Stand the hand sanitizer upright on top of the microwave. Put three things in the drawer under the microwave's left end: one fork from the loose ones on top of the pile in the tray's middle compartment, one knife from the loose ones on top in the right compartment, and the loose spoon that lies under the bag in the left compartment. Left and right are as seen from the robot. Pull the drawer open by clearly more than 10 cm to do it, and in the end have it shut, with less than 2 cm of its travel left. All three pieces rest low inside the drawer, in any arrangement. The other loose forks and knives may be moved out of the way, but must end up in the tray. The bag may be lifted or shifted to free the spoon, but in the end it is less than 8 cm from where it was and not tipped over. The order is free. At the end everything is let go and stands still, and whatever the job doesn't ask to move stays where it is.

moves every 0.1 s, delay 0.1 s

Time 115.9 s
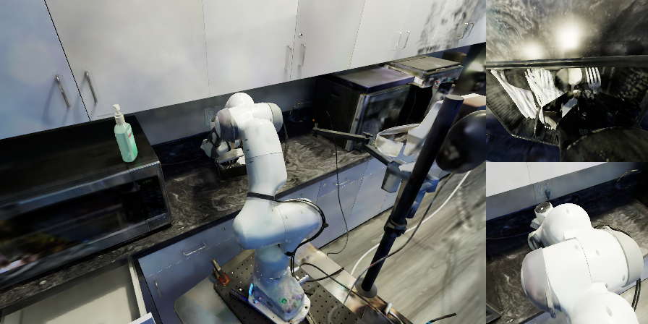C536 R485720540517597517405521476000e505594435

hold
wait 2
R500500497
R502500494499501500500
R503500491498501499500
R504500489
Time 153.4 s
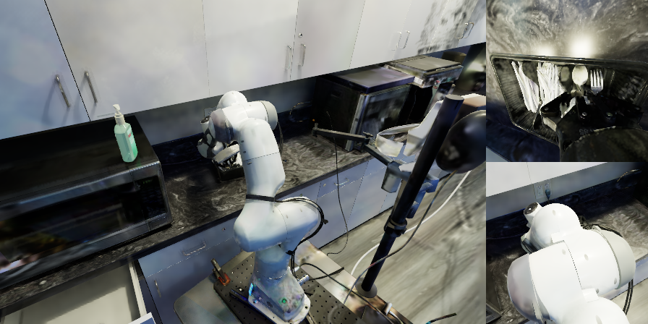C536 R485716534531594514416534457009e501591431

R483470491486482498492
R487463494491487494492
R489459496495490491492
R497462489503494493492
R503466481508497496492
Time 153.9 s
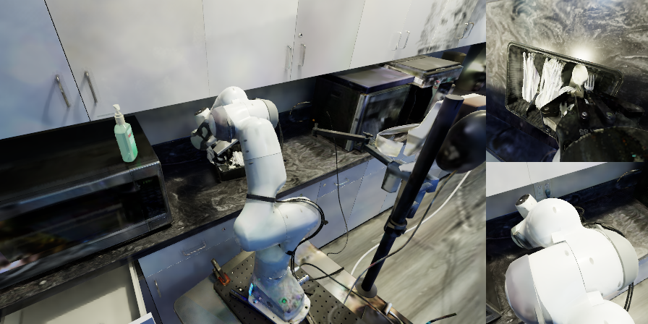C536 R482706531537593507428534439009e502588429

R511472467512501503492
R517476454513503509492
R520478443511503516492
R522478435509502520492
R518478437506501522492
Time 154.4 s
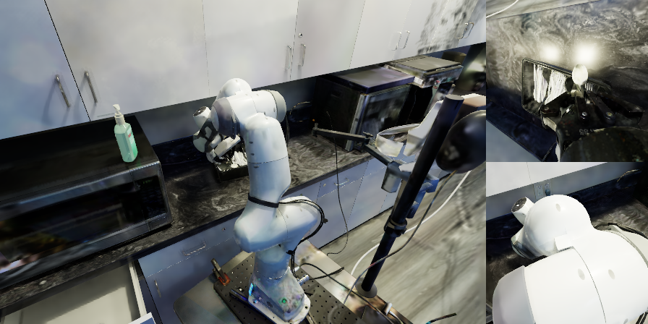C536 R487698519534592518425538446009e507576415

R514478440502500522492
R509482454501499518492
R505485467500498514492
R500491481501498510492
R497495491501498508492
